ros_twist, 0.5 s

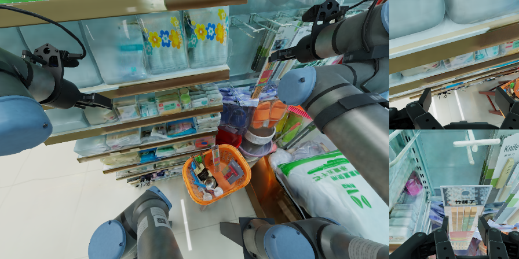R 592 -296 1331, 75 20 -63, 25 -97 -1, 43. L 380 347 1271, 48 0 -88, -1 -100 -1, 87. Camera 70 7 1602, 56 2 -83, 3 -100 -1

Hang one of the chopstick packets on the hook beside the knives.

right_twist: {linear: {x: 0.016, y: -0.003, z: 0.013}, angular: {x: -0.01, y: -0.01, z: 0.00}}
right_gripper: {position: 0.004}
left_twist: {linear: {x: 0.000, y: 0.000, z: 0.000}, angular: {x: 0.00, y: 0.00, z: 0.00}}
left_gripper: {position: 0.088}
